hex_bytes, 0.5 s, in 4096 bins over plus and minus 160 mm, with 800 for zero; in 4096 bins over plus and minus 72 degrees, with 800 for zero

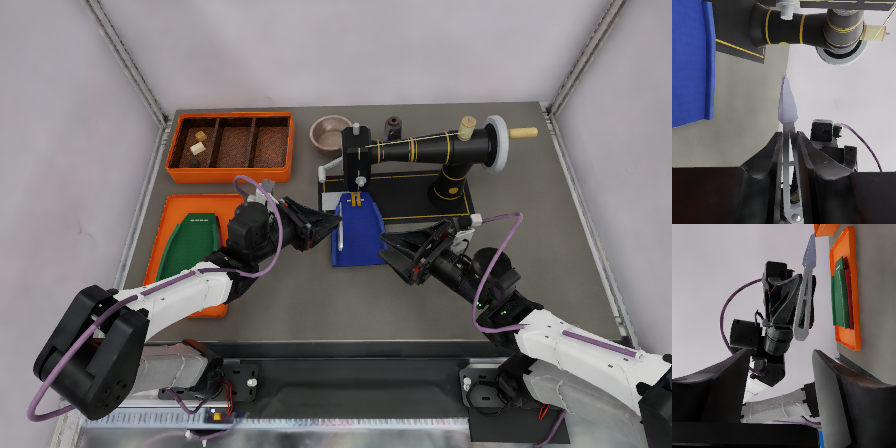R 72 656 321, -72 8 69, 0 99 -12, 52. L -32 690 396, 71 27 65, 23 -96 16, 12. Camera 858, -3 87 49, 100 4 0

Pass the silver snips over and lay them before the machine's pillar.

7A57F47E58027E37FD6E96157397D17E67B47C6FF8
